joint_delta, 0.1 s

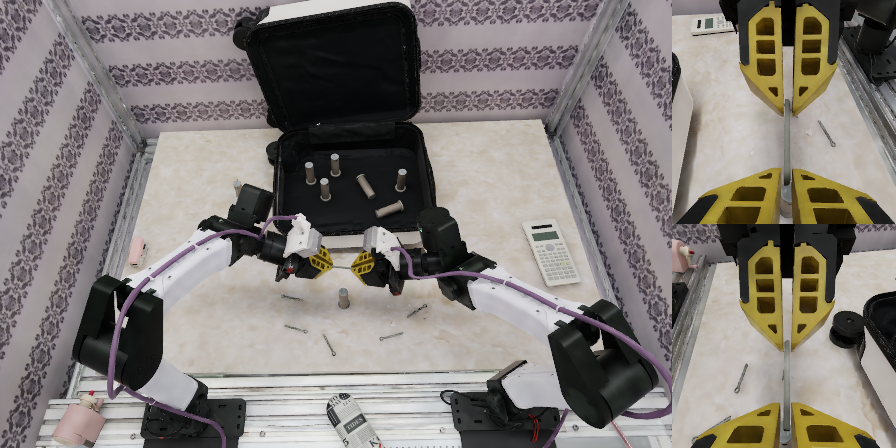R joints 29 75 36 7 -48 -24, 235 -28 172, 13 93 -35, 99 -15 -2, 3. L joints -22 89 58 -29 61 56, 244 31 173, -14 -89 -44, -99 15 1, 3. Camera -174 -15 977, 54 3 -84, -2 -100 -4

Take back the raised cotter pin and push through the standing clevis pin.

R500500500500500500527 L500500500500500500497
